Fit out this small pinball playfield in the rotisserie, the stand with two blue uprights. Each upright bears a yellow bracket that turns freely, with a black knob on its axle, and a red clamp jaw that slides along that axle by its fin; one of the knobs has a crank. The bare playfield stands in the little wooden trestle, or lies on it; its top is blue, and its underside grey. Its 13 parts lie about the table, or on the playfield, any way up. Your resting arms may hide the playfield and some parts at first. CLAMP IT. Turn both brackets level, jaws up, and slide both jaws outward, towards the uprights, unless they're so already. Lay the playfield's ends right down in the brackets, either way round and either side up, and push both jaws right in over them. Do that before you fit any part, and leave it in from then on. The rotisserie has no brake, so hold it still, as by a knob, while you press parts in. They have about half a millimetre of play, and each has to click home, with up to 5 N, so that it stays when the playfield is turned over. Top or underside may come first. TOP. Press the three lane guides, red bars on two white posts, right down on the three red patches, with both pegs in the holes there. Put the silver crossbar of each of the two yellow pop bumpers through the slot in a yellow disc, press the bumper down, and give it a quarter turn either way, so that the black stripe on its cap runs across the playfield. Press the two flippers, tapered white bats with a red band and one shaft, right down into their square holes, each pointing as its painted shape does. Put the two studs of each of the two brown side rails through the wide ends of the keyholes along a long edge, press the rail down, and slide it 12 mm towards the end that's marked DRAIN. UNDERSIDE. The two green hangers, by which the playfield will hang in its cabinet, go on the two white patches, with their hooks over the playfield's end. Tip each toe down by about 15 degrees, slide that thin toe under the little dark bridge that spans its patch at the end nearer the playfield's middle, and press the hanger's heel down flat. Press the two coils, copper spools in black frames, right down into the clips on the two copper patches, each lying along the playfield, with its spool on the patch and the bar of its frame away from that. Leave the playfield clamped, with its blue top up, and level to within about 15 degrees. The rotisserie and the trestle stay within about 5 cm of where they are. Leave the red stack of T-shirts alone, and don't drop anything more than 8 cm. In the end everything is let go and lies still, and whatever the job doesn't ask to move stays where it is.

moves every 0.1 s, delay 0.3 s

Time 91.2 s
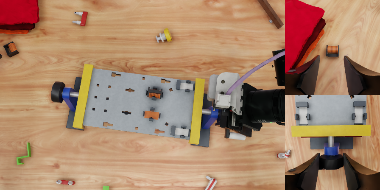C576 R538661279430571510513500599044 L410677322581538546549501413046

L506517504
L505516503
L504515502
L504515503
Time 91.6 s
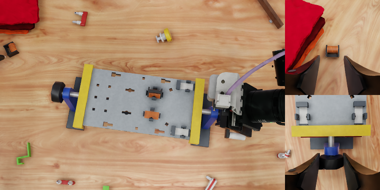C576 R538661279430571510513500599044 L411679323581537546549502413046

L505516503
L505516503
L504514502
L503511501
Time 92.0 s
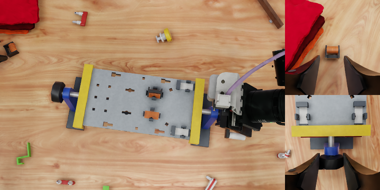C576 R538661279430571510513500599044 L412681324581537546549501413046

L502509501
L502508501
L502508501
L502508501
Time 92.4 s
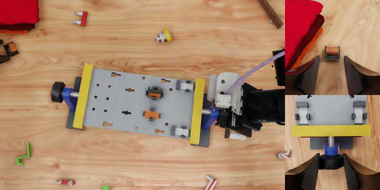C576 R538661279430571510513500599044 L413682324581537546549501413046

L502508500
L501506499
L499504499
hold
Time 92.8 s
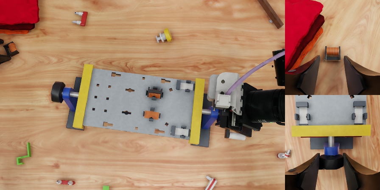C576 R538661279430571510513500599044 L413684324581538545549501413046

hold
hold
hold
hold
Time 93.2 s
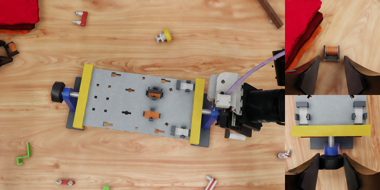C576 R538661279430571510513500599044 L413685324580539545549500413046

hold
L500499501501501500460
L500499501501501500460
L500499501501501500466
L500498501501501500472
L500498501501500500472
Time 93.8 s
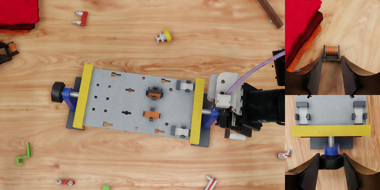C576 R538661279430571510513500599044 L413685324580539545549500413029

L501499501500500499472
hold
hold
hold
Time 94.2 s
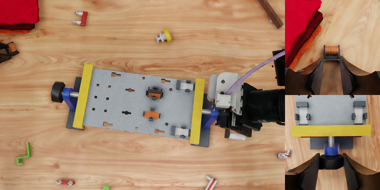C576 R538661279430571510513500599044 L413685324580539545549500413029

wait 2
L500485500
L500471500
L503459497498500504490
L506449495496499508490
L509452491493498515490
L510459489490497520490
L510473487487496524490
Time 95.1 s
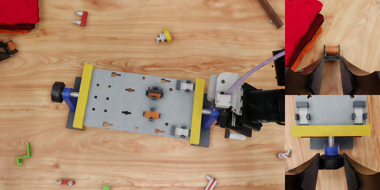C576 R538661279430571510513500599044 L414679323580542543549498413029

L507486484484495525490
L503493483482494526490
L500492483483493527490
L499489484484493528490
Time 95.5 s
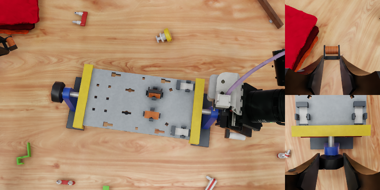C576 R538661279430571510513500599044 L419672321572558538548498413029

L499485483486493529490
L498483483486493529490
L497483483486492529490
L496484482486492529490
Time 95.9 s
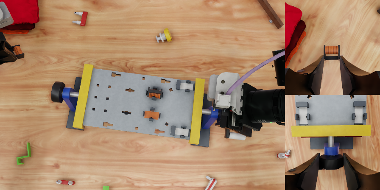C576 R538661279430571510513500599044 L423674317554580525551493414029

L495484482486492529490
L495487480485492529490
L495489479485492529490
L495495478483492529490
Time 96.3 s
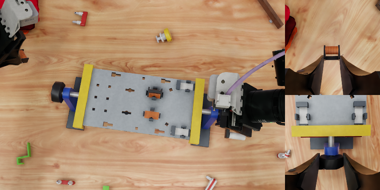C576 R538661279430571510513500599044 L426671314536592516554494416029

L494498475482492529490
L493497476482492530490
L493494475482492530490
L493492476483492530490
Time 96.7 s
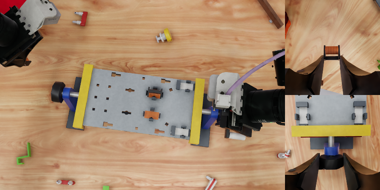C576 R538661279430571510513500599044 L430669311511599503558496418029

L493491475483493530490
L492499476484494528490
L490505478486495525490
L488507481489495521490
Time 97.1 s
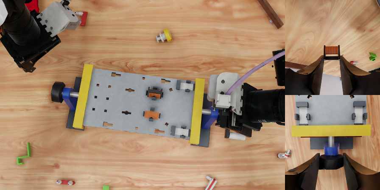C576 R538661279430571510513500599044 L434670307490599488562496421029

L486505486493497516490
L487502492497498512490
L488499495500499509490
L488501496500499508490
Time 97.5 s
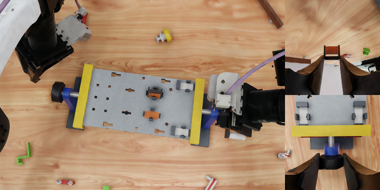C576 R538661279430571510513500599044 L434675303478594476565496424029

L489504496499500507490
L489506497500500507490
L489507497500500507490
L489506496499501507490
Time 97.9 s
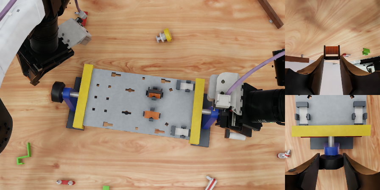C576 R538661279430571510513500599044 L434676303476594476566497425029

L490503497500501506490
L490501497500501506490
L490500497499501506490
L490498497499501506490
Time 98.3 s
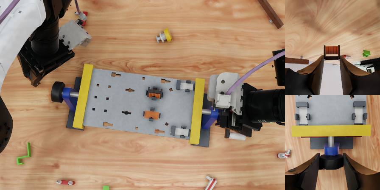C576 R538661279430571510513500599044 L433677303476594476566497425029

L490498497500501506490
L491498497499500506490
L493498497499500504490
L496497499
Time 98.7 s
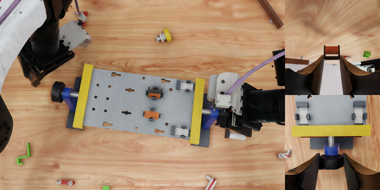C576 R538661279430571510513500599044 L432678302474593476565499424029

L498497499
L500498499
L500498498
L500498498
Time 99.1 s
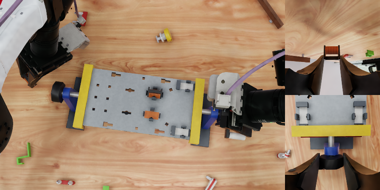C576 R538661279430571510513500599044 L431678302471593476565501424029

L500498498
L501498498
L501498499
hold
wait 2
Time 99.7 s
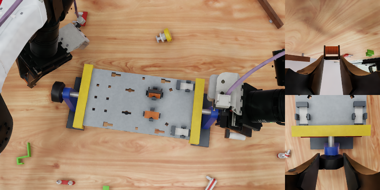C576 R538661279430571510513500599044 L431678302471592475565500424029

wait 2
L501504501
L501508502
L501508502
L501511502
L501514502
L501516502
L501517501
L502518502
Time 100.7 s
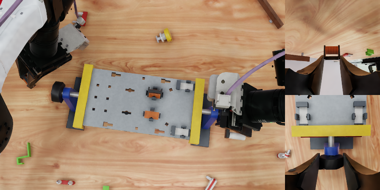C576 R538661279430571510513500599044 L431678302471592475565500424029

L502518502
L501517502
L501516501
L501515501
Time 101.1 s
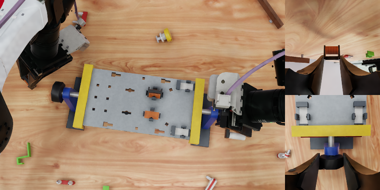C576 R538661279430571510513500599044 L431680302471592475565500424029

L501514501
L501514500
L501513500
L501511500
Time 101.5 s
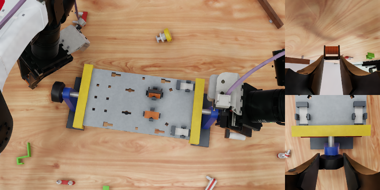C576 R538661279430571510513500599044 L431680302471593476565501424029

L500507501
L500503501
hold
hold
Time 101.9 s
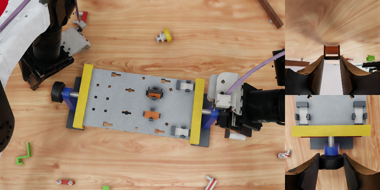C576 R538661279430571510513500599044 L431684302471592475565500424029

L500500500501500500522
L500500500501500500522
L500500500501500500521
L500497501
L500496502
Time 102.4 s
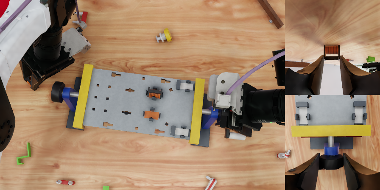C576 R538661279430571510513500599044 L431684302471592475565500424048

L501496501
L501496501
L502480502
L504464503
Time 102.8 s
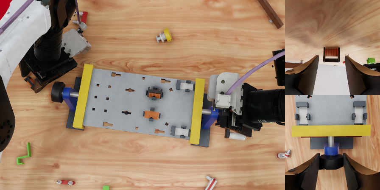C576 R538661279430571510513500599044 L431684302471592475565500424050

L505452504503499496500
L504446502505498491500
L501456496507498486500
L500463495510498481500
L497473498514498478500
L496484502516499476500
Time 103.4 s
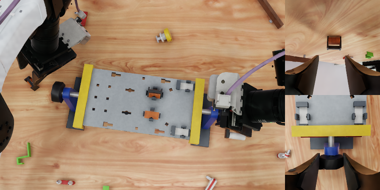C576 R538661279430571510513500599044 L433673304478595480567500426050

L499497507519501475500
L503505511521503475500
L505510513523504477500
L506509516523505480500
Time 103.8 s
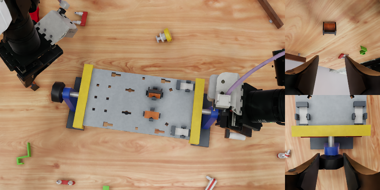C576 R538661279430571510513500599044 L431668300495599489570496429050

L506507520523505483500
L506502521519505487500
L505501520518505489500
L504501516517505490500
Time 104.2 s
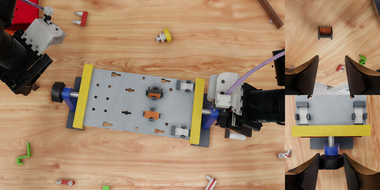C576 R538661279430571510513500599044 L430673297512599502569493428050

L503502511517505489500
L502500511518504489500
L502496514517504491500
L503494516514504493500
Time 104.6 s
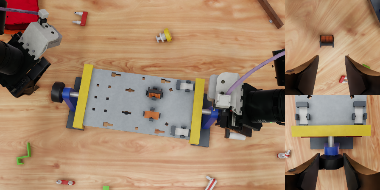C576 R538661279430571510513500599044 L431676298522597513567495426050

L504492517511504495500
L503493515509503497500
L502494512507503497500
L501495510506503498500
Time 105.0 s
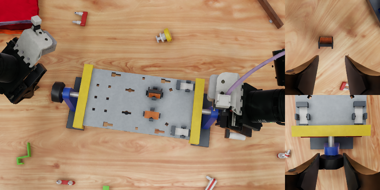C576 R538661279430571510513500599044 L431676299526594520566497425050

L501495508505502498500
L501496505504501499500
L501497503
hold
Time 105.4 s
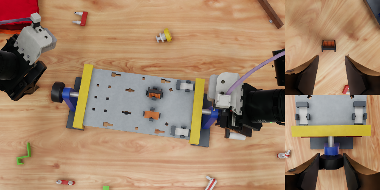C576 R538661279430571510513500599044 L431676301528593523565499424050

hold
hold
L500501499
L500501499
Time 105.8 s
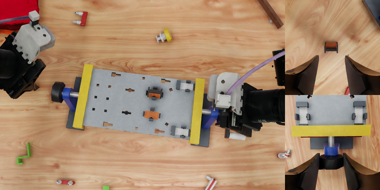C576 R538661279430571510513500599044 L431675302529592526565501424050

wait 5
L499508500500499499500
L499513501
L499515501500499498500
L500516503
L500516504
L501518504
L501519502
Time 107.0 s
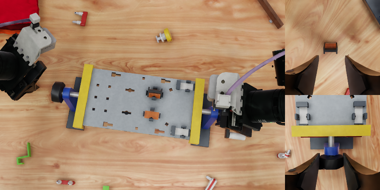C576 R538661279430571510513500599044 L431677302529592527565502424050

L501519502
L502518502
L502515502
L502513501
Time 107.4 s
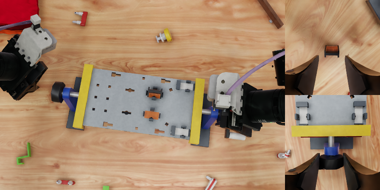C576 R538661279430571510513500599044 L431679302529592527565502424050

L502510501
L502509500
L501510499
L502510499
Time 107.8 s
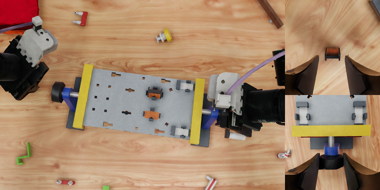C576 R538661279430571510513500599044 L431681303529592527565502424050

L501509499
L501505499
hold
hold
